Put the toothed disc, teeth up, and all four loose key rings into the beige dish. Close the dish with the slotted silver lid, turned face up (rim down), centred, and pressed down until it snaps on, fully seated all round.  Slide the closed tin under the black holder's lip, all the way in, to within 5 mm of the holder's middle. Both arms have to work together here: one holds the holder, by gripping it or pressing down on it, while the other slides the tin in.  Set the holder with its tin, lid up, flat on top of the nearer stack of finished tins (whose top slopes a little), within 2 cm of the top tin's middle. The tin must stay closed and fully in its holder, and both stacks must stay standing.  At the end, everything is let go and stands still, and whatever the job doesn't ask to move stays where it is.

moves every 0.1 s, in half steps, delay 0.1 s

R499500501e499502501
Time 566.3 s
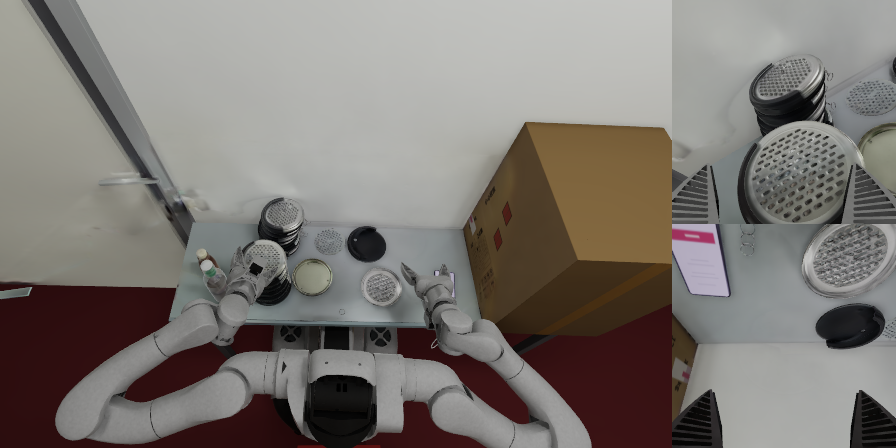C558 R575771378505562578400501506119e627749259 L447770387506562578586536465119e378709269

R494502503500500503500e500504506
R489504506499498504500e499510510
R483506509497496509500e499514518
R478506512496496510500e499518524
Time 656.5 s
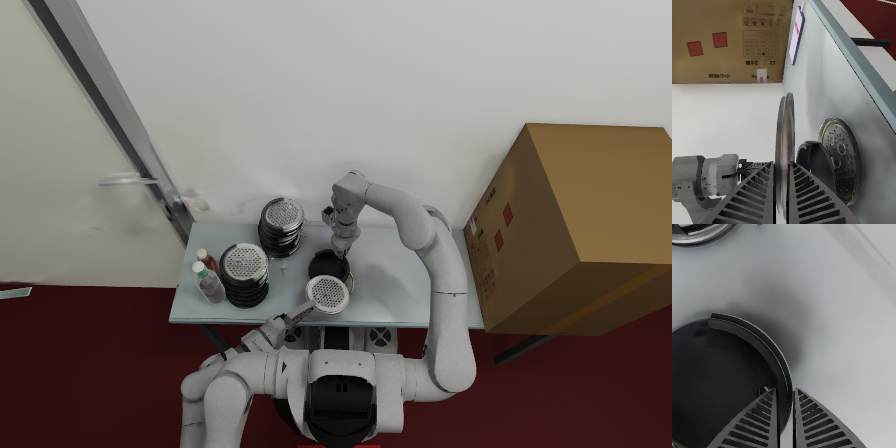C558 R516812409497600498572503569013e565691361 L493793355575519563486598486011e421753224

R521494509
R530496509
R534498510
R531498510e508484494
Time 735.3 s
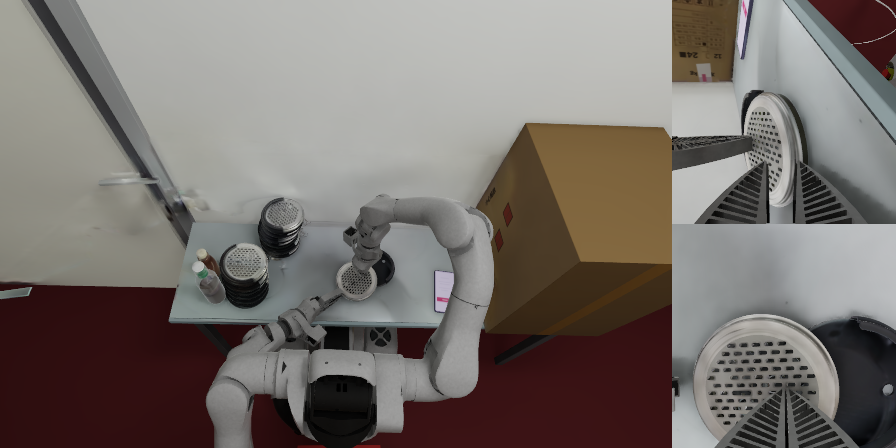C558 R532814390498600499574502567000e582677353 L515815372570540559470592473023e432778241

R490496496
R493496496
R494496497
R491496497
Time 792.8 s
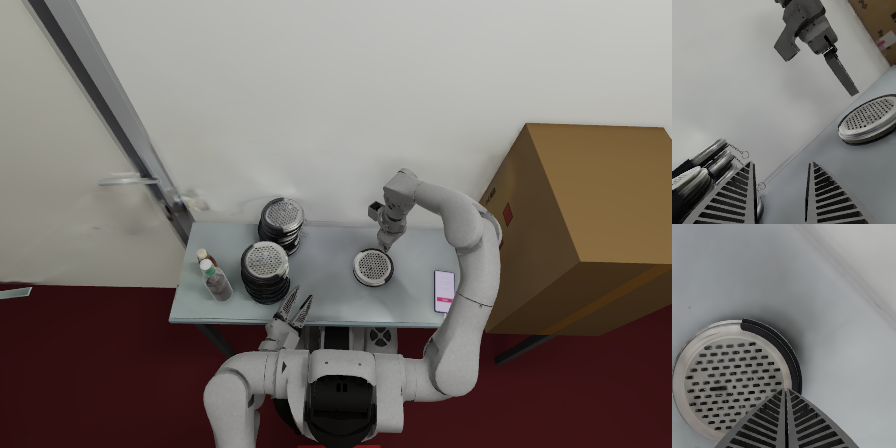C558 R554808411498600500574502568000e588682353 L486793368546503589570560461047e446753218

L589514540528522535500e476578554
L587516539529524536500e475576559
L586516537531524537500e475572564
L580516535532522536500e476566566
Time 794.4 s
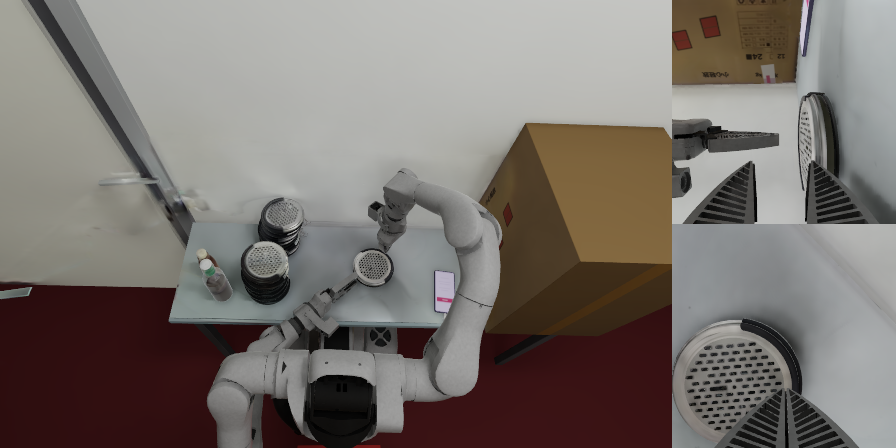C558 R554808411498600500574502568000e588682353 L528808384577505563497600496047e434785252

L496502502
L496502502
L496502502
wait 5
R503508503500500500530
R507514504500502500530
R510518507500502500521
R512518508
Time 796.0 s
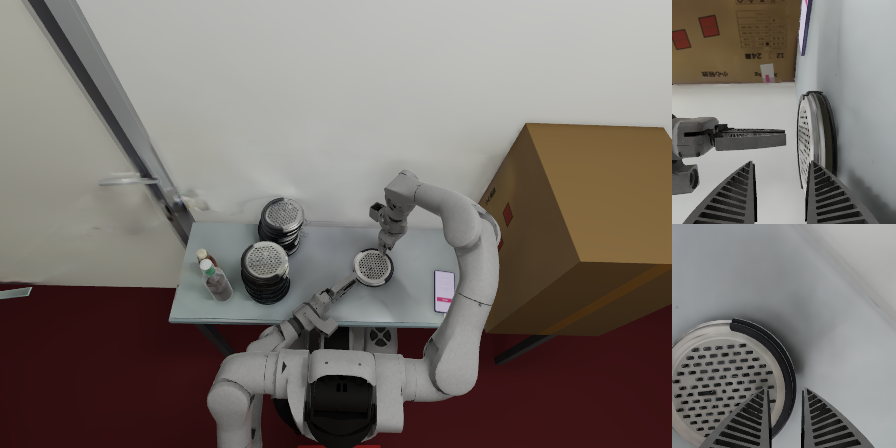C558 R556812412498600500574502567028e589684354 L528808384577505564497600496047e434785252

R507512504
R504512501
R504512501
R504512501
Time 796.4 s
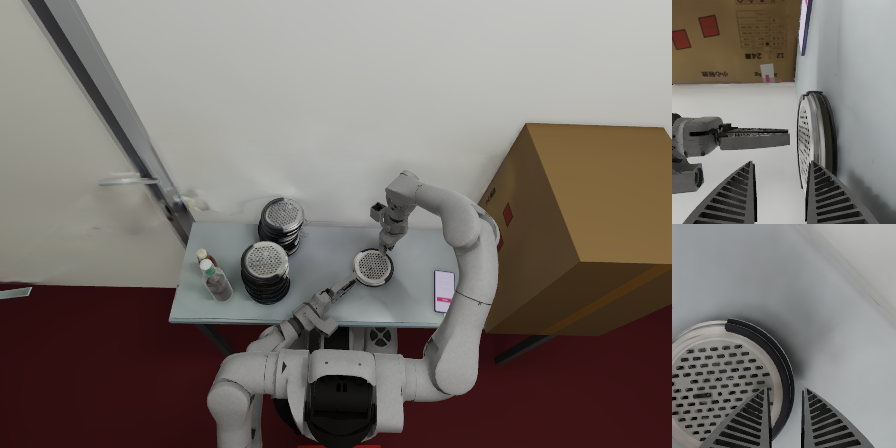C558 R556813412497600499575503566028e589685354 L528808384577505564497600496047e434785252

R506510503
R506510503
R506510503
R506510503
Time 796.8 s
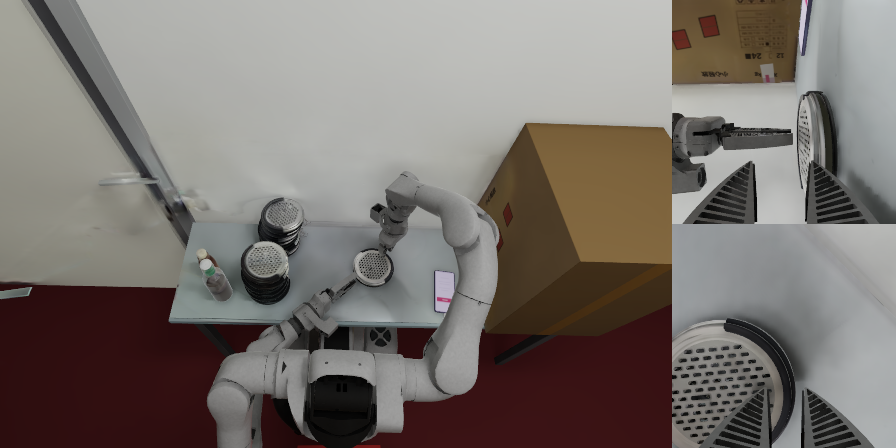C558 R556814412497600499575503566028e589686355 L528808384577505564497600496047e434785252

R504510501
R506510503
R504510501
R504508501
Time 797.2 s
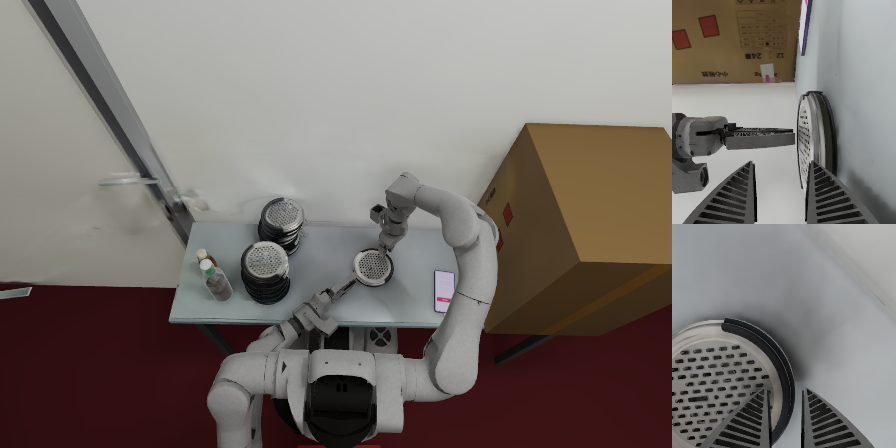C558 R556815412497600499575503566028e589687355 L528808384577505564497600496047e434785252

R503508503
R504508501
R504510501
R504510501
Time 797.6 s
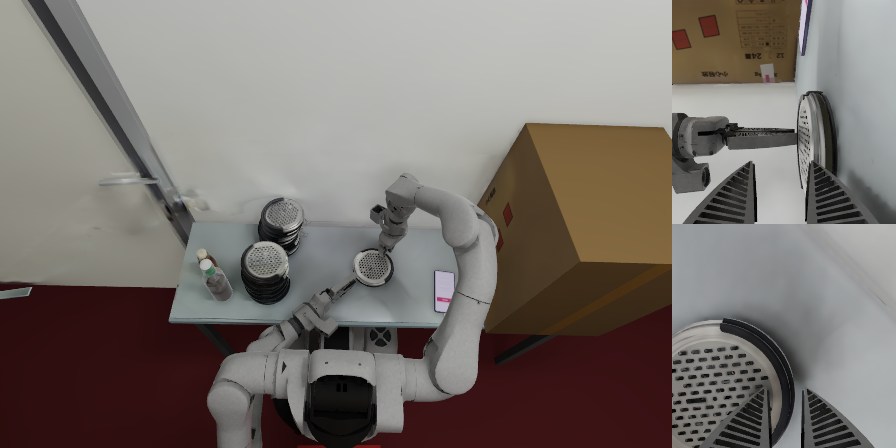C558 R556816413497600499575503566028e589687355 L528808384577505564497600496047e434785252

R504508501
R504506501
R504504501
R503504503
R503504503
hold
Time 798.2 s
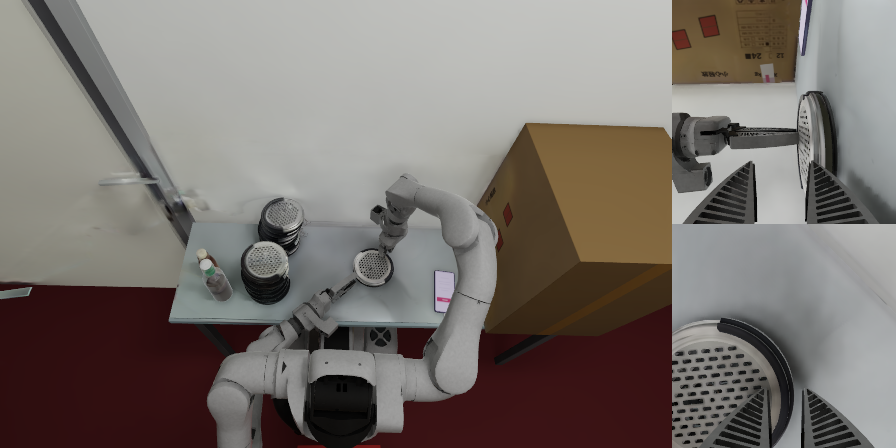C558 R556817413497600499575503566028e589688355 L528808384577505564497600496047e434785252

hold
hold
hold
R500500500500500500481
R500500500500500500481
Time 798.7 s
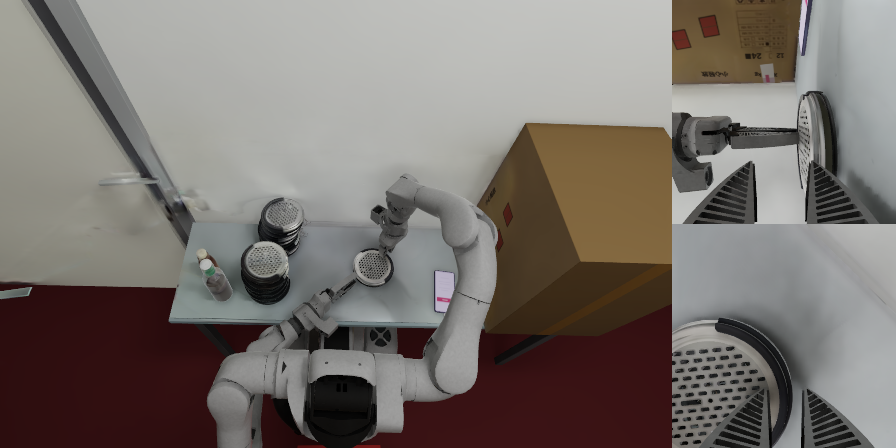C558 R557817413497600499575503566028e589688355 L528808384577505564497600496047e434785252

R500500500500500500491
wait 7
R500502500
hold
R500502500
hold
R500502500500500500489
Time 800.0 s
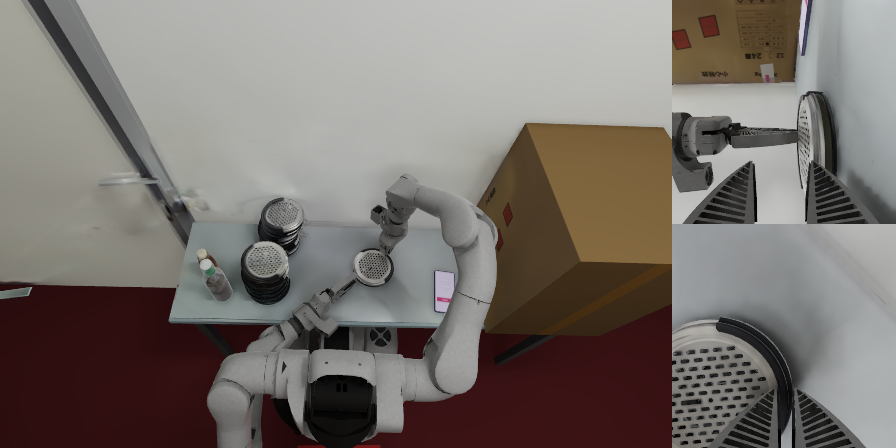C558 R557817413497600499575503566011e589688355 L528808384577505564497600496047e434785252

R499502499500500500489
R499502499500500500490
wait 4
R500490500
R500478500
R499468499
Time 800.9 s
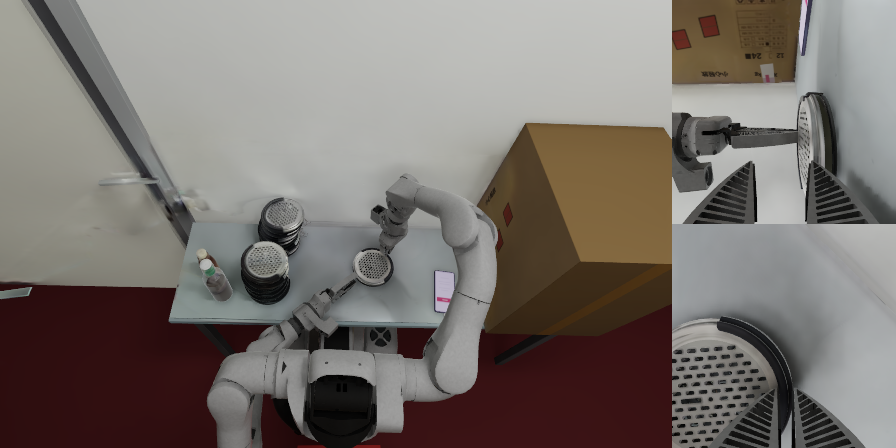C558 R557817413497600499575503566011e589687355 L528808384577505564497600496047e434785252

R501466499
R499474499
R499474499
R499470499
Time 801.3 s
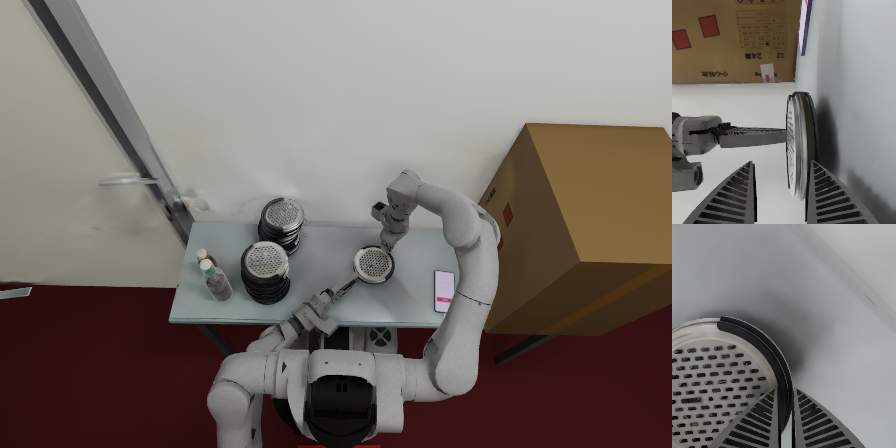C558 R557812413498600499575502566011e589685354 L528808384577505564497600496047e434785252

R497464500
R497464500
R499472501
R499484501
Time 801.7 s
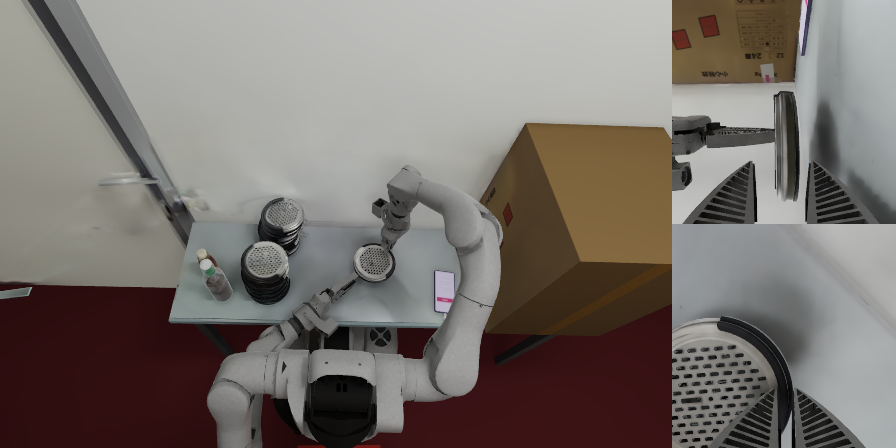C558 R557807413497600499575503566011e589682353 L528808384577505564497600496047e434785252

R499490501
R499494501
R499494501
R497494500
R499496499
hold
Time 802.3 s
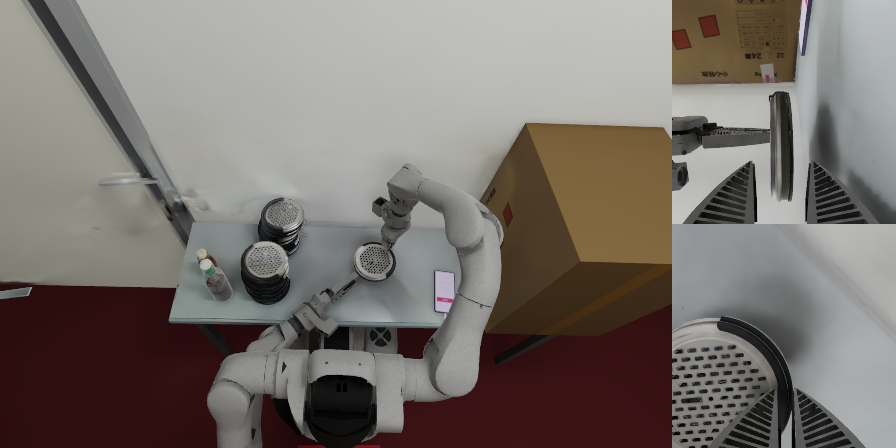C558 R557805413497600499575502566011e589681353 L528808384577505564497600496047e434785252

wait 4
L506500505
L510500510
L513500510
L516502507
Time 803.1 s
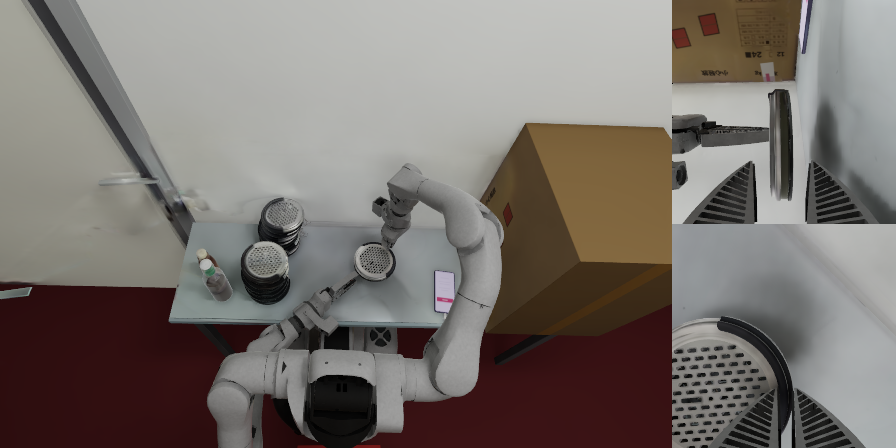C558 R557805413497600499575503566011e589681353 L528808385577505564497600496047e434786253

L514502508
L512502508
L510502510
L510502507
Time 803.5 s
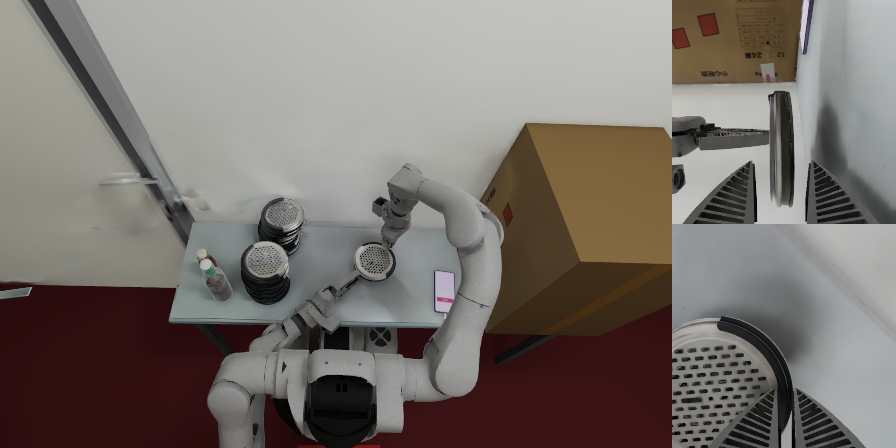C558 R557805413497600499575503566011e589681353 L530808386577504563497600496047e435787255

L510500507
L509502505
L509502505
L509502505
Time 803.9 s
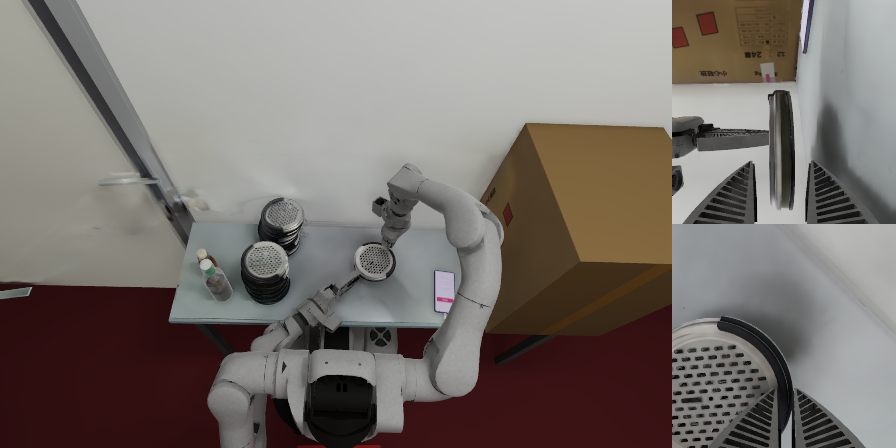C558 R557805413497600499575503566011e589681353 L531808387577505563497600496047e436787256

L509502505
L509502505
L507502504
L507502504
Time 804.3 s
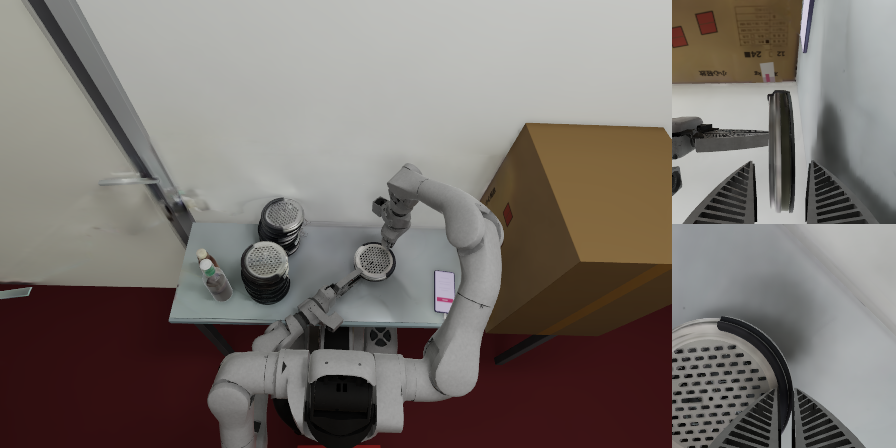C558 R557805413497600499575503566011e589681353 L532808388577504563497600496047e437788256

L509502505
L509502505
L509500505
L509502505
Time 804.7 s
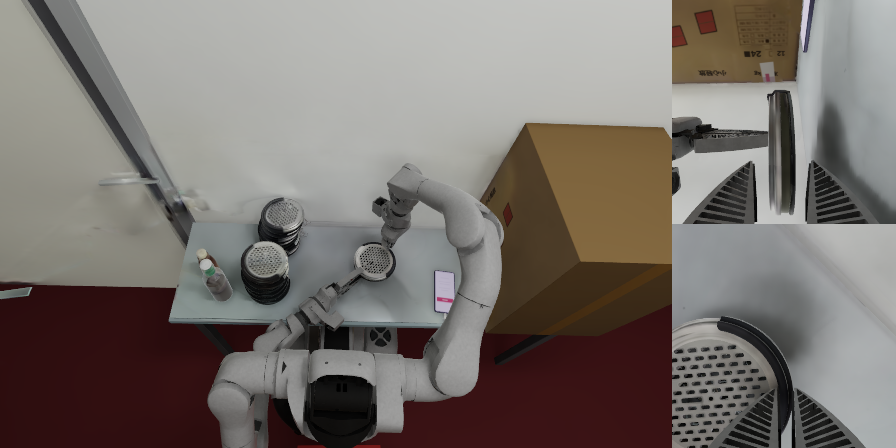C558 R557805413497600499575503566011e589681353 L533808389577504563497600496047e437788257

L507502504
L504502501
L504500501
L504500501
hold
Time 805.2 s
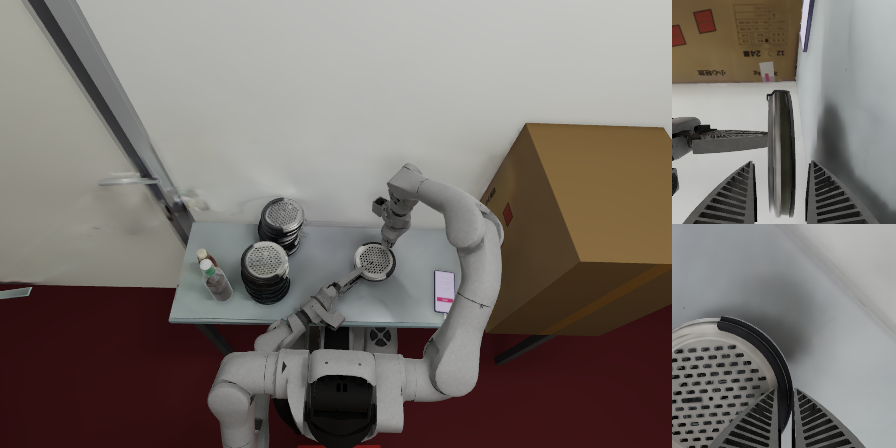C558 R557805413497600499575503566011e589681353 L534808390577505563497600496047e438788258

L501500501500498500463
L500500500500498500463
L501498499500500500481
L501498499500500500486
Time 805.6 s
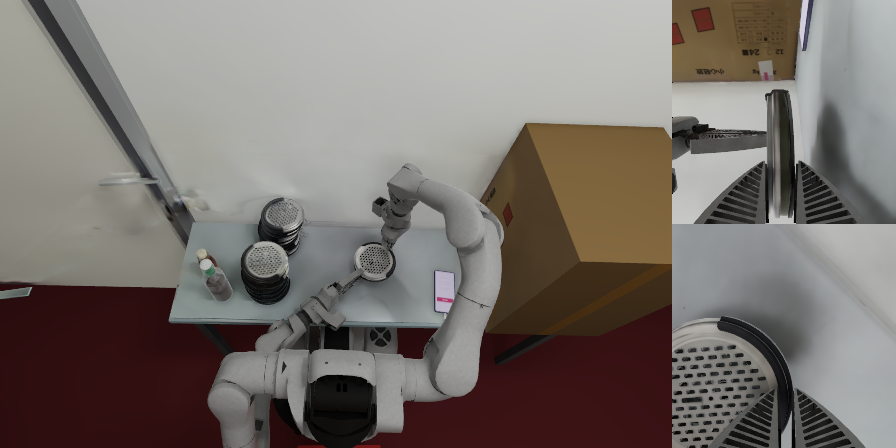C558 R557805413497600499575503566011e589681353 L534808390577505564497600496025e438788257

L501498499500500500486
L501498499500500500486
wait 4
R499498501500500500520
R499498501500500500520
R499486501500500500517
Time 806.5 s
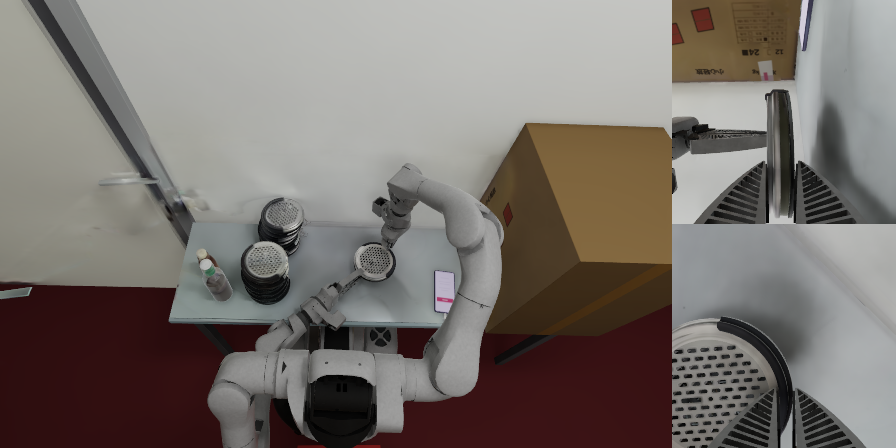C558 R557805413497600499575502566019e589681352 L534808390577505564497600496024e438788257

R499476499
R500468500
R501468501
R501468501e488472489
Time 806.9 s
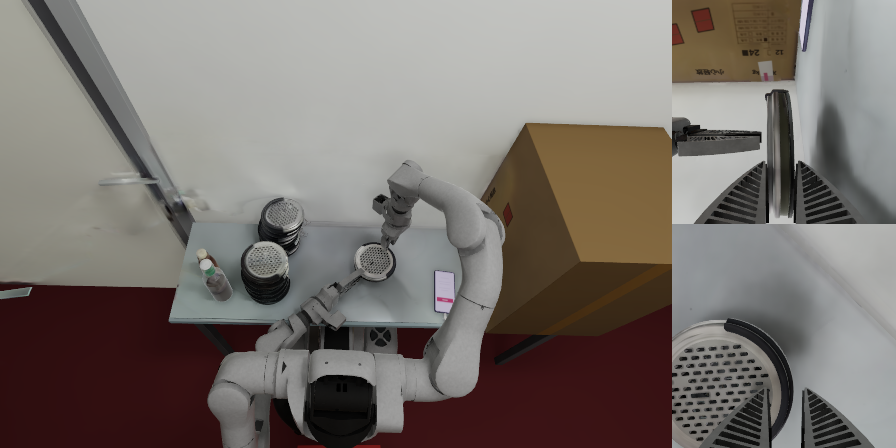C558 R557801413497600499575503566029e589679352 L534808390577505564497600496024e438788257

R501474501e487472490
R499484504
R497494503
R500500500
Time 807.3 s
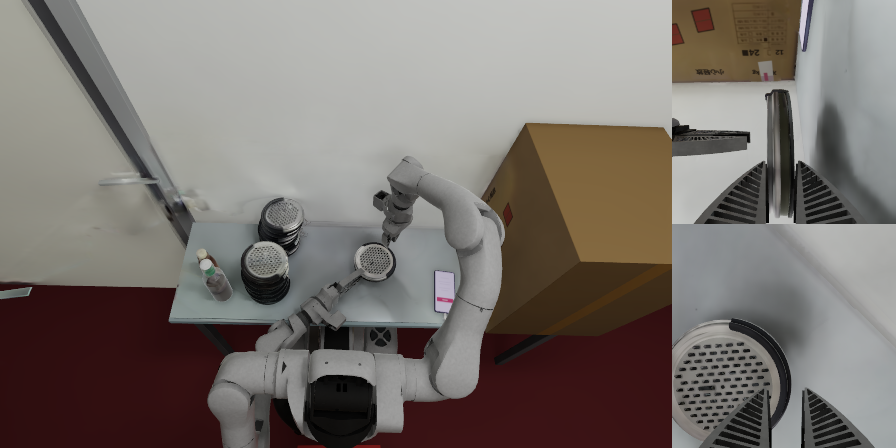C558 R557796413498600499575502566029e587675350 L534808390577505564497600496024e438788257

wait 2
L483498498e491496495
L443488485500498497490e472484477
L393470465e446464452
L368446439500500497490e426444436
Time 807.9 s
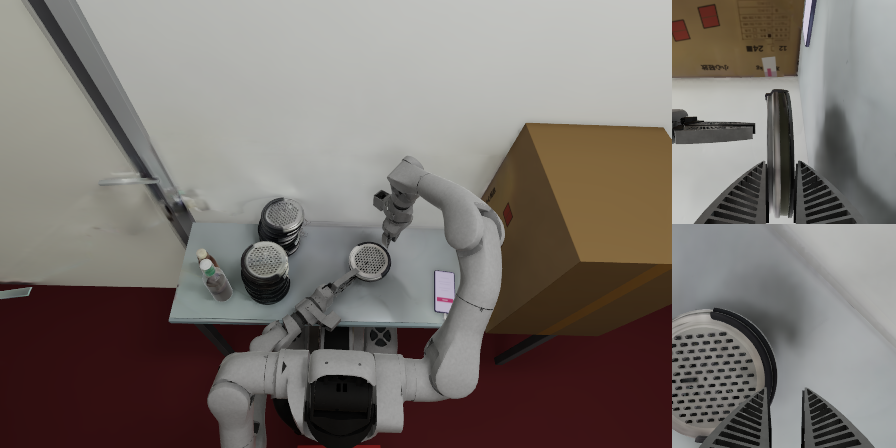C558 R557796413498600499575502566029e587675350 L526806388576504565498600496024e434785254

L372418417504506498490e416424429
L395398398506514500490e413410432
L430382387508520500490e419404440
L463388388509524503490e431408454
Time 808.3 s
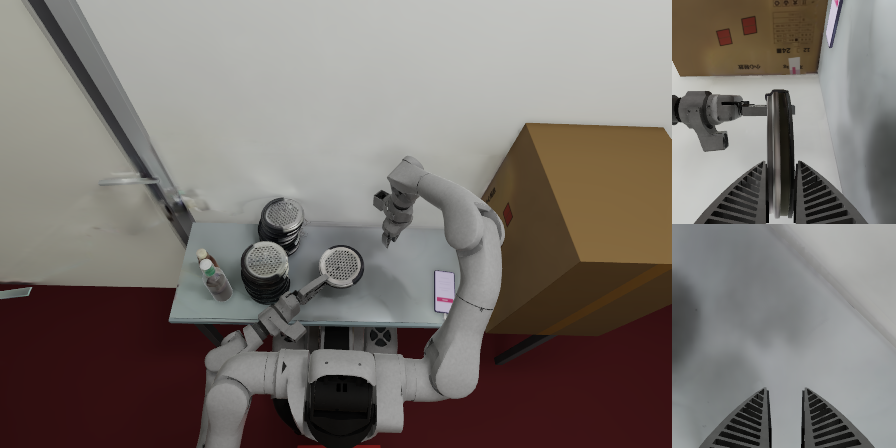C558 R557796413497600499575502566029e587675350 L501786373578499562501600500024e419772241

L487406403507522501490e447422469
L502442433504516501490e467450483
L503478467501508501490e484478493
L500496492
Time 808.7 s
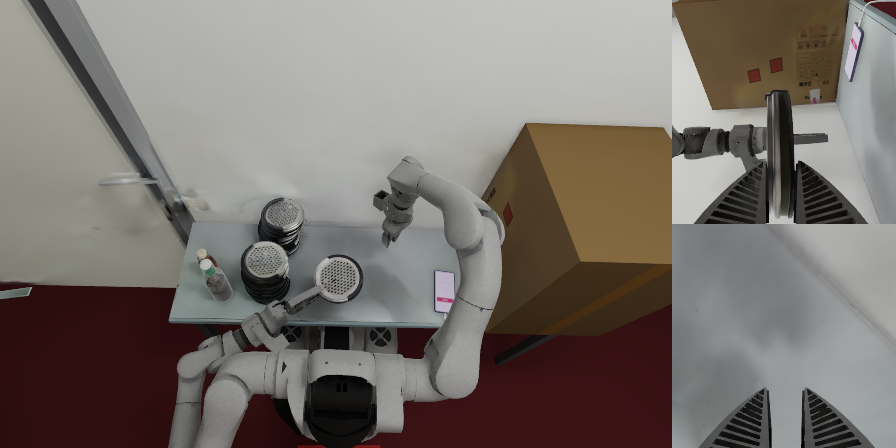C558 R557796413497600499575502566029e587675350 L498770357585497552500600504024e410759235

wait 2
L497498500
L497498500
hold
L475500512499494501490e500494494
L418502541496478504490e511482477
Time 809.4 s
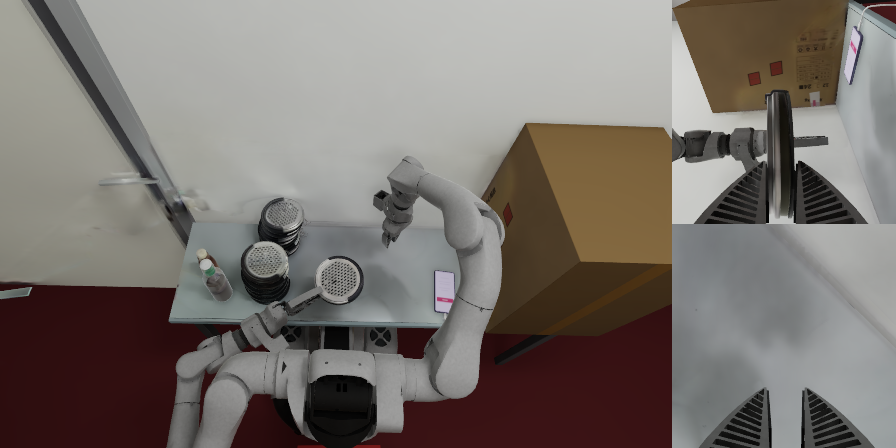C558 R557796413497600499575502566029e587675350 L498770357585498552500600505024e410757234

L345510565493458507490e526468458
L288510570492444509490e538458445
L268506550490442510490e544452442
L291502526492448512490e541456451
